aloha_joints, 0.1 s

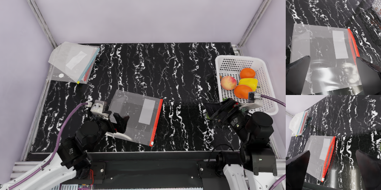R joints -3 16 37 -35 -18 33, 192 -242 248, 93 27 -24, 8 -80 -59, 88. L joints -51 23 16 -6 -22 -24, 199 146 165, 87 -45 -21, -38 -87 31, 88. Camera -166 45 941, 51 -1 -86, -1 -100 0
[-0.885, 0.402, 0.272, -0.109, -0.388, -0.416, 1.00, -0.050, 0.283, 0.637, -0.615, -0.317, 0.584, 1.00]

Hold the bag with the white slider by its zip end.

[-0.991, 0.416, 0.285, -0.150, -0.453, -0.369, 0.96, -0.099, 0.374, 0.690, -0.633, -0.316, 0.539, 1.00]
